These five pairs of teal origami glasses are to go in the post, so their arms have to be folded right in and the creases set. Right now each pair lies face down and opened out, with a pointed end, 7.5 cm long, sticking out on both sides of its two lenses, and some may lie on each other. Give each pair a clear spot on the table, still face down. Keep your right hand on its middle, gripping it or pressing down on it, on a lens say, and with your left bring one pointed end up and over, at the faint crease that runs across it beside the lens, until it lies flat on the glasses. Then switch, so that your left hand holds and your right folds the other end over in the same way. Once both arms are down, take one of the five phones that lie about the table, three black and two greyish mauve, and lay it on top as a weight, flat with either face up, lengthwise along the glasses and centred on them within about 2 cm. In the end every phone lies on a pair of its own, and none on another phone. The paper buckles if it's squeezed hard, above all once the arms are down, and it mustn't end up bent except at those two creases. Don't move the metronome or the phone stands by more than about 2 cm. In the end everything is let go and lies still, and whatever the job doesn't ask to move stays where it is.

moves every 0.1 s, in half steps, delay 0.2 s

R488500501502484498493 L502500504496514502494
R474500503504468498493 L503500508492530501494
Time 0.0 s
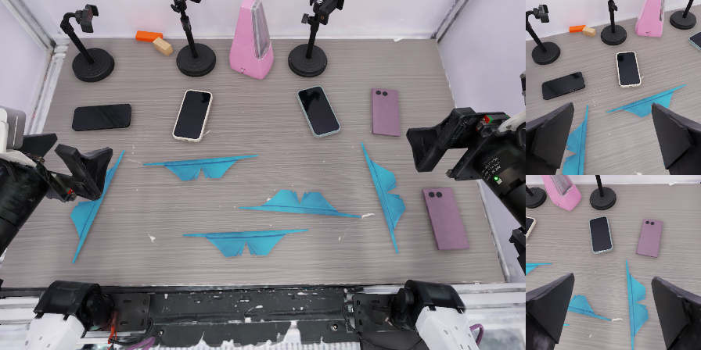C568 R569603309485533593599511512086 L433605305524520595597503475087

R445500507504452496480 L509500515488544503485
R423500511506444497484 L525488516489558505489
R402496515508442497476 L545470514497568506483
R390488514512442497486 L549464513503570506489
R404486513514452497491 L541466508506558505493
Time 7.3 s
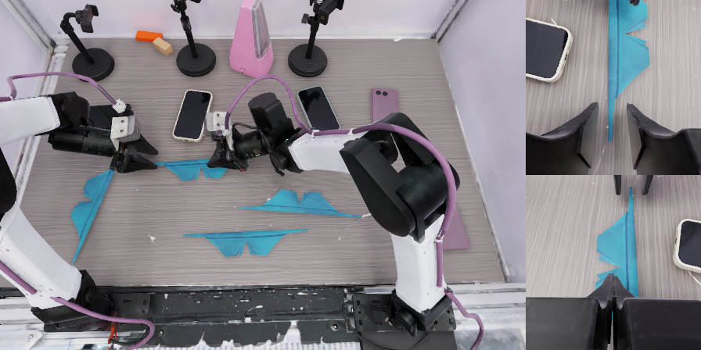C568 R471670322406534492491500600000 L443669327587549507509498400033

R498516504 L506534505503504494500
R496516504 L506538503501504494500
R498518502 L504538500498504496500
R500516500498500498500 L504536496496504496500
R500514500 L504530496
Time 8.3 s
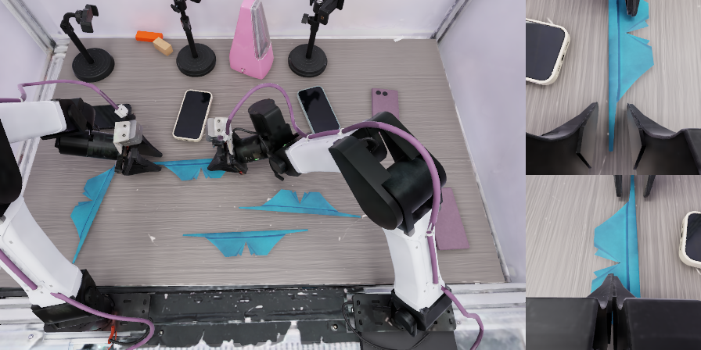C568 R471675322406533492491500600000 L444673327589546506508498400033

R502512498 L502516500
R502512498 L500508504
R502512498 L498506504
R502512498 L496506504
R502510498 L496506502
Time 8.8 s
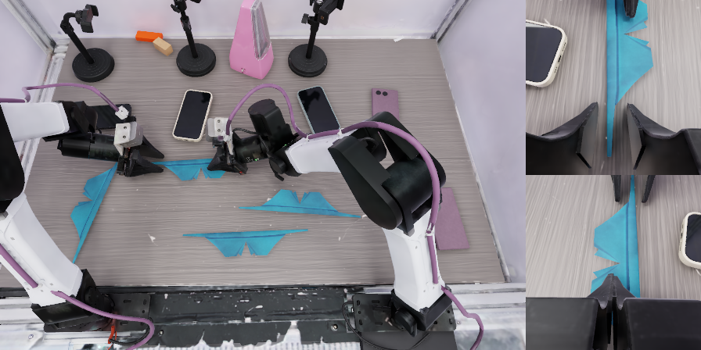C568 R470675322406533492491499600000 L445674327590543506507498400032

R504510498 L494506501
R504510498 L494506499
R504510498 L494506499
R504510498 L496506500
R504510498 L496506500
R504510498 L496506498
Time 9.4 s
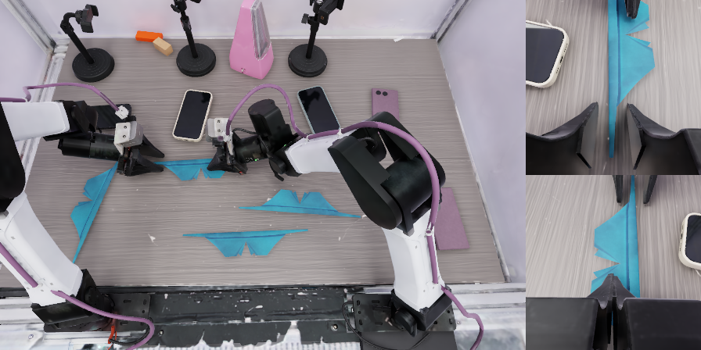C568 R470675322406533491491499600000 L445674327590543506507498400032

R504510498 L496506498
R504510500 L496506498
R504510498 L496508496498500502474
R504510498 L496508496498500502474
R504508500 L499508494496500502483
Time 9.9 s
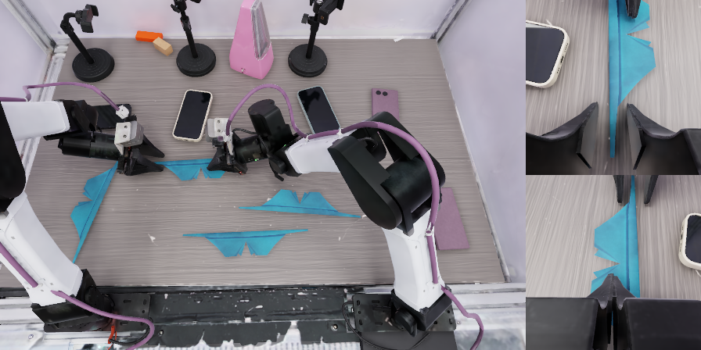C568 R470675322406533491490499600000 L445674328590544506507499400024

R504508498 L499508492
R502508498 L496492498496498518500
R502506498 L492476503499498534500
R502506498 L491468509499498548500
R502506498 L493462515499496554500
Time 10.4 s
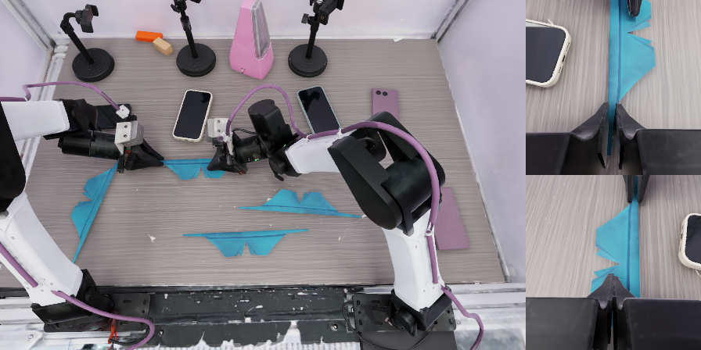C568 R470675322406533491491499600000 L445674328587548504506499400008

R502506498 L493462515497492552500
R502506498 L495464514495492550500
R502506498 L495464514495492550500
R502506498 L497460512497492550500
R502506498 L499464510497492548500
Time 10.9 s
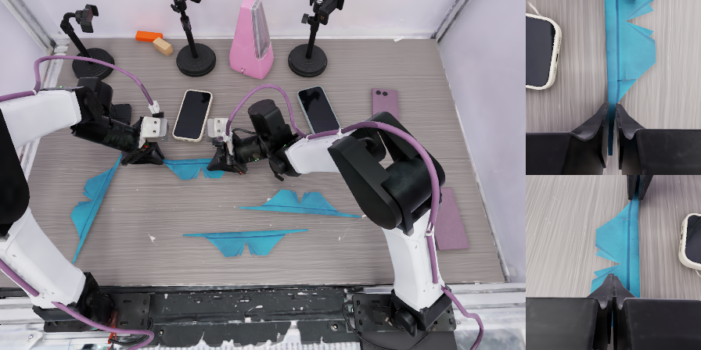C568 R470675322406533491490499600000 L446673328566575498503495400008

R502506498 L503470508496494544500
R502506498 L499472508499494528500
R502506498 L497474508501492514500
R502506498 L495480506502492502529
R502506498 L497480506502494498529
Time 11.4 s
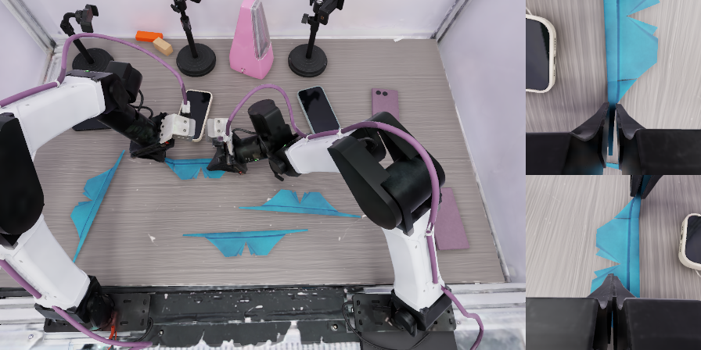C568 R470675322406533491490499600000 L447672329544590495503492400008

R502506498 L502480504502494496522
R502506498 L506478505503494492500
R502506498 L481484492499482486500
R502506498 L454488481496468478500
R502506498 L458490480496472480500
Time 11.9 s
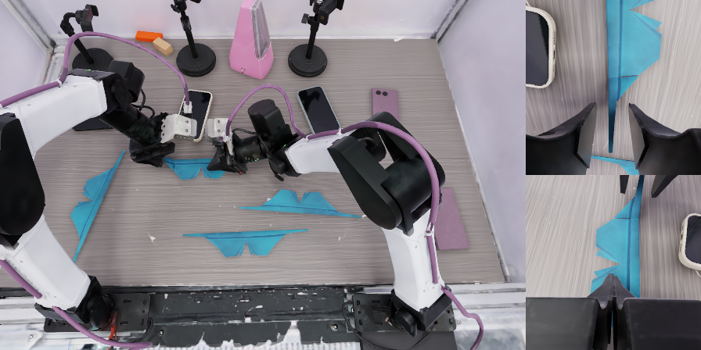C568 R470675322406533491490499600000 L445672329542591495506492401036

R502506498 L454494478496470478500
R502506498 L467496485498474478500
R502506498 L469496485498474476500
R502506498 L479494490502480480500
R502506498 L488494495502476480500
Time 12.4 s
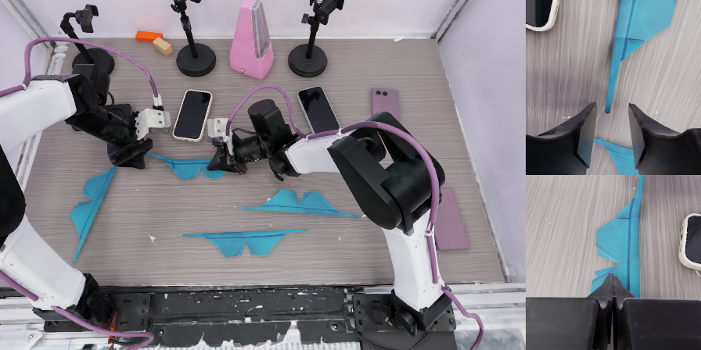C568 R470675322406533491490499600000 L432672327548588502527487405036

R502506498 L498494498502470478500
R502506498 L504494496502474478500
R502506498 L506492505502466476500
R502506498 L511490511502462476500
R502506498 L517490512503456472482
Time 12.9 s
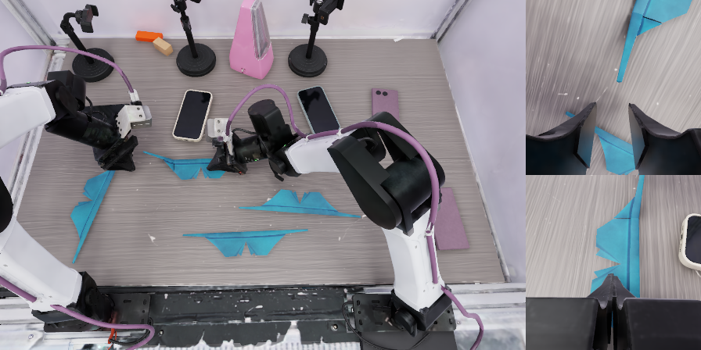C568 R470675322406533491490499600000 L427672327552585509542483411036

R502506498 L519492512503452472482
R502506498 L517492510503448470469
R502506498 L519490512503448470481
R502506498 L519490514503448470490
R502506498 L520490518505448470500
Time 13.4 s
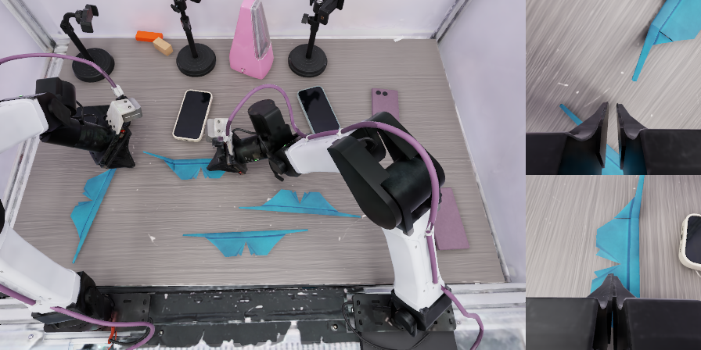C568 R470675322406533491490499600000 L427673327556580522564476427000

R502506498 L520490518505448472500
R502506498 L520490518507448473500
R502506498 L518488520507448473500
R502506498 L516488520507448473500
R502506498 L514488521506446474500
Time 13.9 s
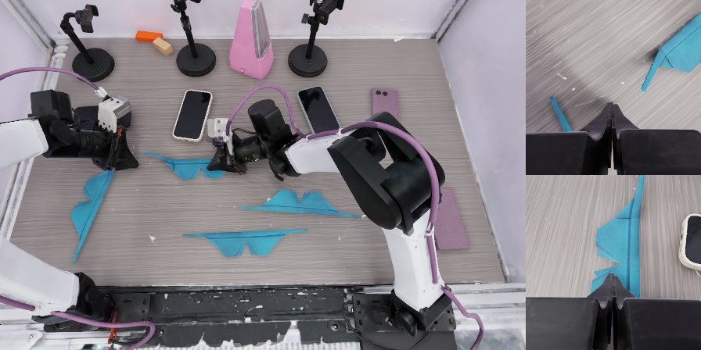C568 R470675322406533491490499600000 L429674328554575538581466453000

R502506498 L512488521508446475500
R502506498 L508486521510460483500
R502506498 L504486520511476491500
R502506498 L500486520513488495500
R502506498 L499490514510494499500
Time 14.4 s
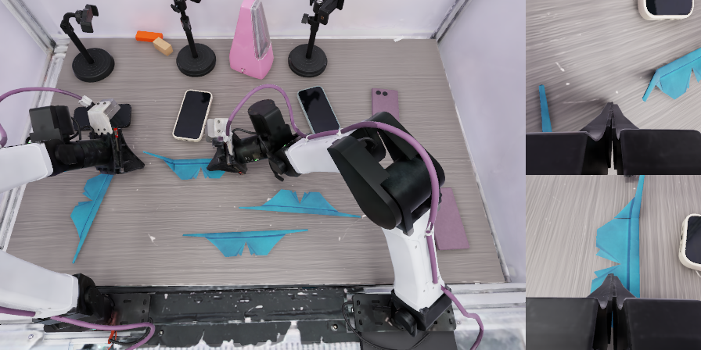C568 R470675322406533491490499600000 L430674329550570551586455478000

R502506498 L499492508510498501500
R502506498 L502494504508500501500
R502506498 L500494502508500501500
R502506498 L500496502506502501500
R502506498
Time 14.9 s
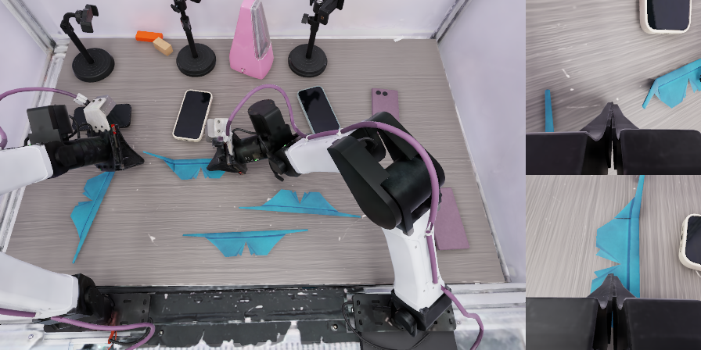C568 R470675322406533491490499600000 L430673330549568555587455479000

R502506498
R502506498
R502506498
R502506498
R502506498
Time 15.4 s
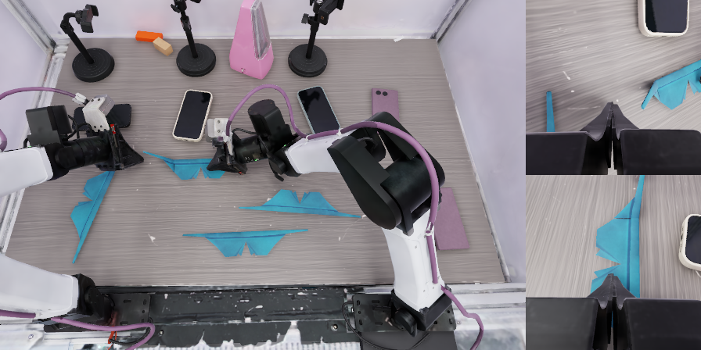C568 R470675322406533491490499600000 L430673331549567556587456478000

R502506498
R502506498
R502506498 L519502512
R502506498 L536504528
R502506498 L544486528500500500500
R502506498 L542470526
R502506498 L540466522502492502500
R502506498 L543468516502488502500
R502506498 L551472511502490502500
R502506498 L553482509502490502500
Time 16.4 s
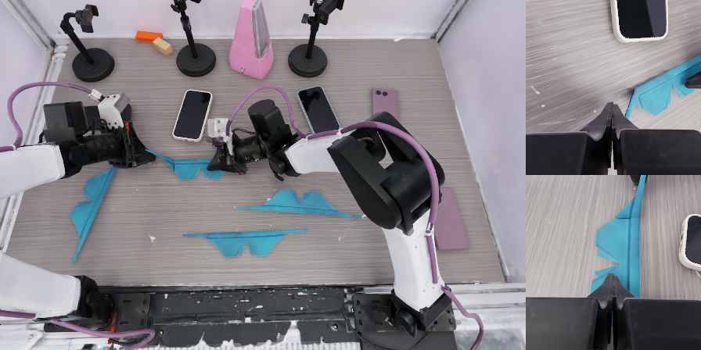C568 R470675322406532491490499600000 L440670332551567554586455474000

R502506498 L551506509498488502500
R504506498 L550526507494488501500
R502506498 L541536510496490502500
R504506498 L531544513496490502500
R502506498 L517546510496490504500
